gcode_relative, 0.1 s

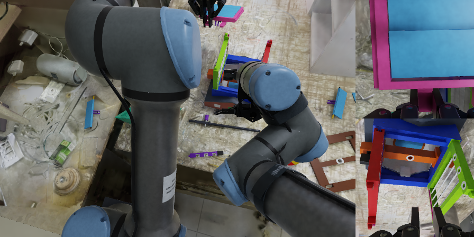R 500 -17 295, 61 14 -78, -16 99 5, 16. L 731 132 243, -26 -9 -96, -18 -97 14, 15. Camera 91 7 885, 36 21 -91, 23 -96 -13

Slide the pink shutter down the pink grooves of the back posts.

T1 G91 G1 X0.5 Y0.7 Z2.5 A-0.2 B-0.4 C0.3 S15.1
T2 G91 G1 X-3.9 Y-1.3 Z3.9 A0.1 B0.9 C0.8 S0.0
